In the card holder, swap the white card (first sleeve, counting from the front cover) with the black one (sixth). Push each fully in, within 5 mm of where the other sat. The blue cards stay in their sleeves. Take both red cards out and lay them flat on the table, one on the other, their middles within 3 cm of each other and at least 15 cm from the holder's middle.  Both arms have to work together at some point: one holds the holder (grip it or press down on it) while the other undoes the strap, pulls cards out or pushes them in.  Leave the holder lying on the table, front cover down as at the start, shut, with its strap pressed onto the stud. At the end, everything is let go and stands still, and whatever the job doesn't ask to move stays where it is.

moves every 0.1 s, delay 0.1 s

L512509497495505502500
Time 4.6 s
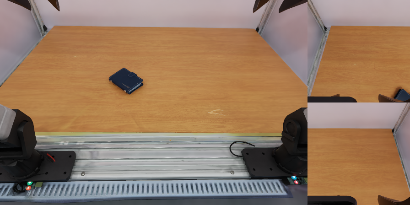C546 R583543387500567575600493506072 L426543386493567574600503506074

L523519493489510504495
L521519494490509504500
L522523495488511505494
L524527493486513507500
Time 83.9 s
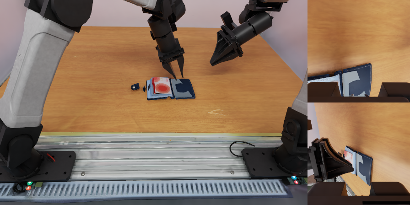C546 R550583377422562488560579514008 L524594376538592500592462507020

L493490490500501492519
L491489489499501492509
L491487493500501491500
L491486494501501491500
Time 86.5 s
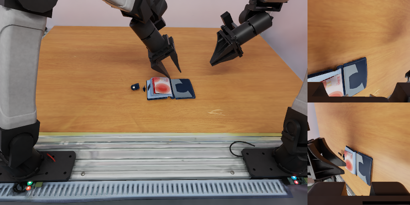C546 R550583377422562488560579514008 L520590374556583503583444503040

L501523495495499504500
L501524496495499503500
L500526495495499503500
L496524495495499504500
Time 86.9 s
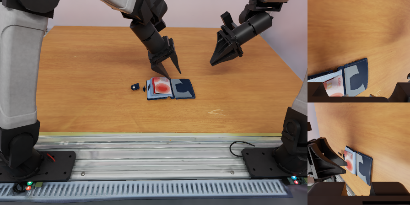C546 R550583377422562488560579514008 L520591374556583503583444503040

L492522494495499504500
L490519495495499503500
L489517496496499503500
L494514498497500502500
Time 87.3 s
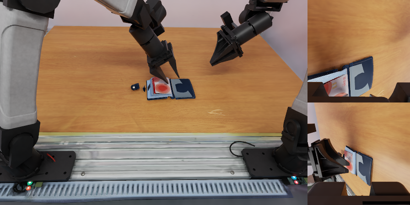C546 R550583377422562488560579514008 L519594372554584501584446504040

L498512501
L501512502
L502514502
L503515501
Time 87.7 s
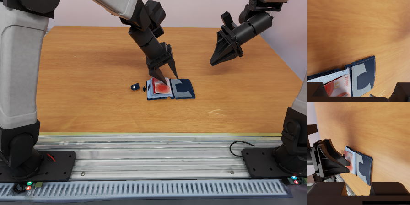C546 R550583377422562488560579514008 L519595372555584501584445504040

L504515500497499502500
L506515500497499502500
L507515501497499502500
L508514502497499502500
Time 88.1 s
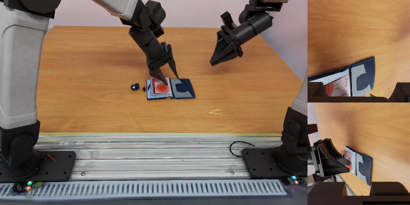C546 R550583377422562488560579514008 L519595372555584502584445504040

L510512502497499502500
L511512502498499502500
L511512502498499502500
L509507502498498503500
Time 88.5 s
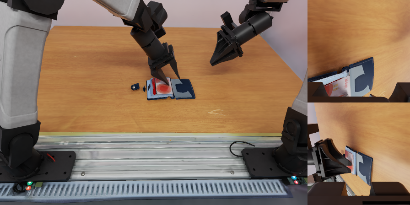C546 R550583377422562488560579514008 L520596373555583501583445504040

L509501503498498503500
L508497503498498503500
L507494504498498502500
L501494504499498502500
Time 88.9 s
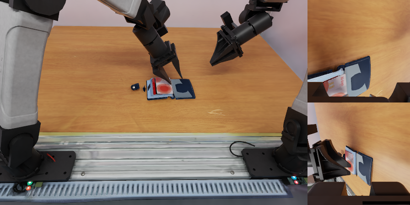C546 R550583377422562488560579514008 L522594372555584500584445504040

L496493504
L491491504
L489486504
L492486505
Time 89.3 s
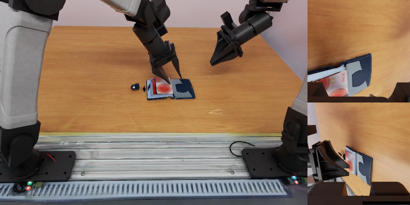C546 R550583377422562488560579514008 L521593371553585498585447505040

L494491505
L496497503
L497501501
L497501501
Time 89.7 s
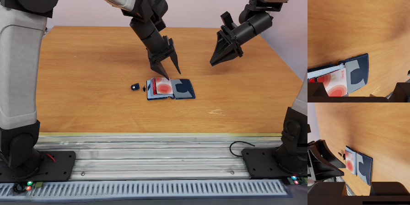C546 R550583377422562488560579514008 L520589372554584500584446505040

L497501501
L497500502
L498500502
L499500502
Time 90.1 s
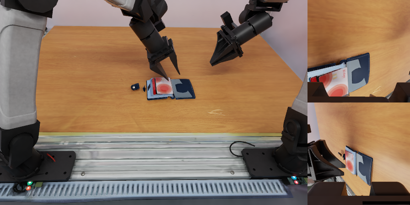C546 R550583377422562488560579514008 L519590372553585499584447506040

hold
hold
L490503503500500496495
L480507506500500493495
L472510505500500490490
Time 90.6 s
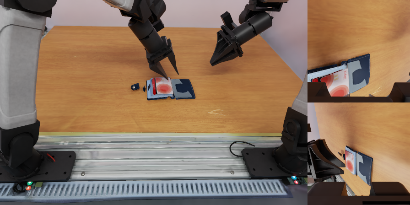C546 R550583377422562488560579514008 L517590373555584501583445506035

L470510502499501488490
R489507497499501503500 L473508498499503487490
R478514495499501506500 L475506497499504486490
R469516490497502508500 L475505498500504486490
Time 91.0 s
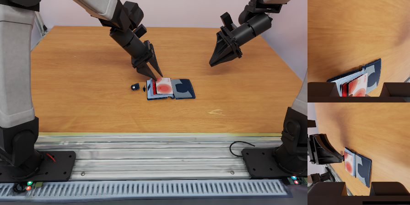C546 R550585378422562490560579515008 L507595376562579503578438508023

R463514487495502510500 L474505498500504486495
R463512487494503511500 L485505497500504489494
R464510487494504512500 L495507495500504492495
R464509487493504512500 L503510493500504495500
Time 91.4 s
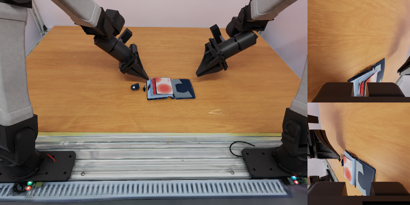C546 R539595375417555492553583517008 L498597378571570504570429507000

R467507486491504511500 L503514491498503497500
R475502488490503508500 L502516490497502499500
R481501490490503505500 L502515490496502500505
R484502494492502503500 L502515491495502500500
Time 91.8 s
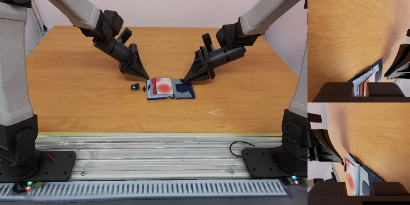C546 R529599373412547494546588514008 L498597379574568505567426504000

R485504494493501502500 L502516492495502500500
R485505494494500501500 L502517492495502500500
R490506494494500501500 L502516492496501500500
R491507494494500500500 L503515493497501500500
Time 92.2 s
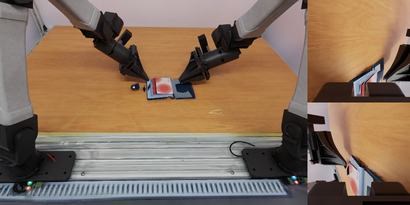C546 R525599373411545495544589513008 L498598378574568504568426504000

R492509494495500500500 L502515492496501500500
R490510494495500500500 L501516491495501500500
R493510494495500499500 L501516491495501500500
R496509494494500499500 L503518492495501500500
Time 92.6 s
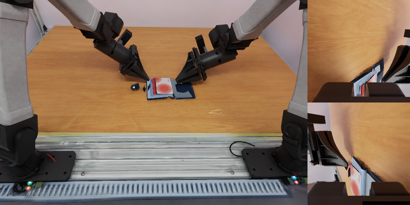C546 R522599372410544495543589512008 L498599379574567505567426503000

R498508496495500499500 L504519492495501500500
R499508496496500499500 L504519493495501501500
R499508497497500499500 L504519494494501501500
R499508497497500499500 L504517494495501500500
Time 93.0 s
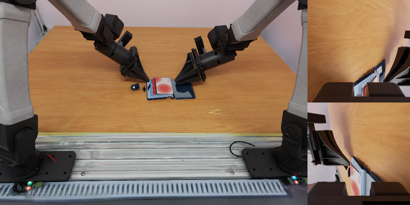C546 R522599372410544494543589510008 L498600379574567505567426503000

R499506497 L504514495496501500500
R499504498 L504510496497501500500
R500502499 L504509495497501500500
L504510496497501500500
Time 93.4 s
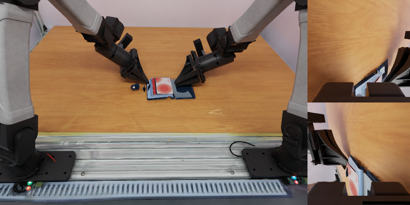C546 R522601371411544493544589508008 L498602379573568504568426504000

L504509496497501500500
L504509496497501500500
L503509496497501500500
L502508496
L501508497
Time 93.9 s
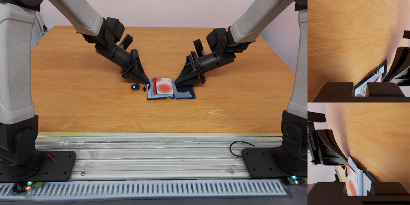C546 R522601371411545493544589508008 L499602378575566502566425505000

L500508497498500503500
L500508497499500503500
L500508497499499503500
L500508497499499503500
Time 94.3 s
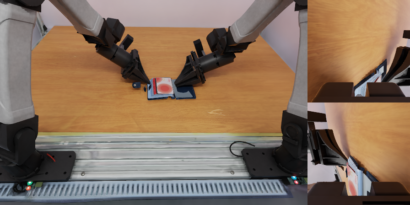C546 R522601371411545493544589508008 L499602378575566502565425505000

L500508497499499503500
L499508497499500503500
L499508497499500503500
L500508497
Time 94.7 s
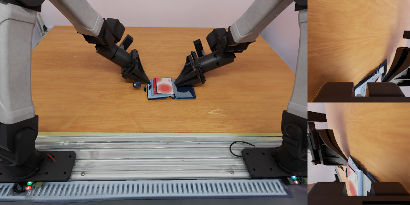C546 R522601371411545493544589508008 L499602378575566502565425505000

L500508497
R497501500 L499508497
R495502500 L499508497
R493503499 L499508497
R492503498 L499508497
R492503498 L499508497
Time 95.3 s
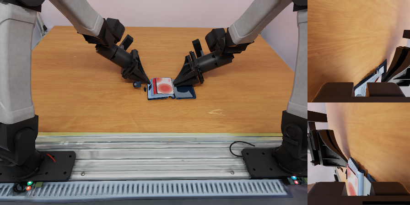C546 R520602371411544493544589510008 L499602378576566502565425505000

R492504498 L499508497
R494502498 L500508497
R497501498 L500508497
L499508497500500503500
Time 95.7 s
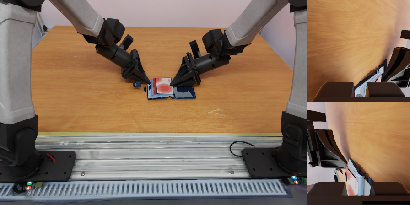C546 R518603371411544493544589510008 L499602378576566502565425505000

L499508497
L499508497500500503500
L499508497500500503500
L499508497500500503500
